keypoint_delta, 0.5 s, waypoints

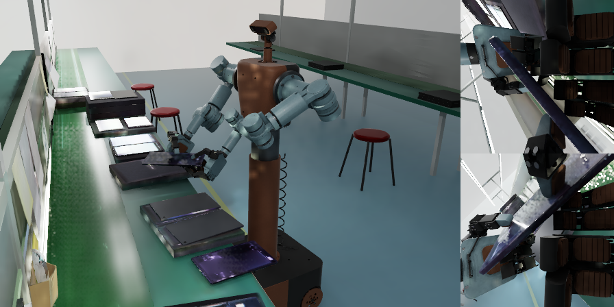R -240 691 1834, 35 -1 -94, 24 -97 10, 6, tips -73 -82 99, -71 -104 107, -43 -98 93, -14 -82 62, 5 -92 52. L -175 685 1783, -86 -30 42, -41 89 -20, 9, tips -72 86 97, -73 116 109, -41 101 92, -12 83 62, 8 92 52. Base. Camera 858, 0 34 94, 100 0 0

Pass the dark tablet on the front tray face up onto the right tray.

R500500500501494501498506500t500500500i500500500m500500500r500500499l500500500 L500500500485531493514469507t499497503i500501500m495515511r500500500l500500500 B501502504
